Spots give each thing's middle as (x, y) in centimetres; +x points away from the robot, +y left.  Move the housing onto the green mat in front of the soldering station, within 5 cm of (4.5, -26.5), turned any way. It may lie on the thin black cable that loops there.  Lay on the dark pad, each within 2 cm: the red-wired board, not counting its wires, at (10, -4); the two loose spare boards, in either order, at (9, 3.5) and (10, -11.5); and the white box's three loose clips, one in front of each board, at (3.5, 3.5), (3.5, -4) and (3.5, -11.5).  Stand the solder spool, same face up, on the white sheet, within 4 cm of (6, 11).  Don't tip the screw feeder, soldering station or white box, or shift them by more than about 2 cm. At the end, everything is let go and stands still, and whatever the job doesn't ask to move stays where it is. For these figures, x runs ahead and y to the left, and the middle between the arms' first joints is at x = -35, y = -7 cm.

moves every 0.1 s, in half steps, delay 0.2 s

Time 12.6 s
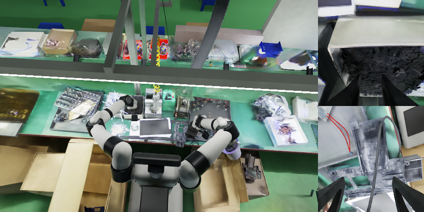C559 R562817383485598510445500417063e581702333 L462820434500594534400499502028e422730353

R571490485496576498493e548508448 L500508500
R561498482496576500493 L500506500
R568508469494576498493 L500508500
R566508473494576498493 L500506502
R565504481496574500494 L500506502
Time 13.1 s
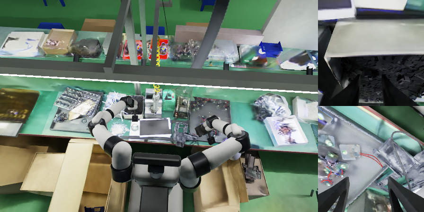C559 R578814382494598516407500463051e590701323 L462822434500594533400499502028e423732354

R565510481496572500500e526516468 L500502502502498500495
R571516477496572500500e526520468 L500502500502498500495
R564532475494558500500 L500502498500498500493
R556544476494546500500 L502502498500500500493
R535544491498526500500 L500502498500500500493
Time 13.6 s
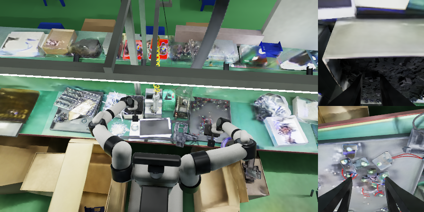C559 R594817378503599513404499529045e595704316 L462823434500594534400499502022e424733354

R516538505502508500500 L500502498500500500493
R506526504 L502502498500500500494
R494512502 L502502498500500500495
R494500506 L504500500
R496498506
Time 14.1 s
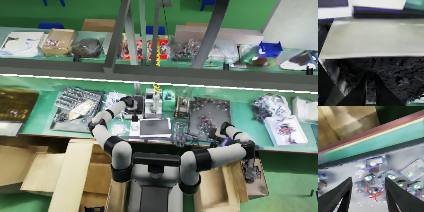C559 R602824376506599511409501541045e596708317 L461823435500594534400499501010e423732354

R496500506
R494500506
R496500504
hold
hold
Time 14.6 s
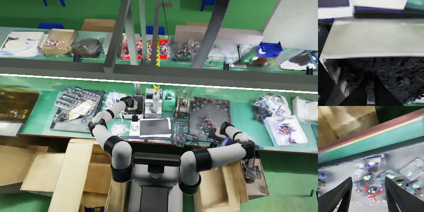C559 R601824376506599512409501541045e596709318 L462823435500594534400499501008e423732354

hold
R501516508 L501482492
R501530518 L501464484
R501544518 L497450460
R503550512 L478440451502494502500
R504542504 L488470423500492502500
R502528500 L501500408502492504500
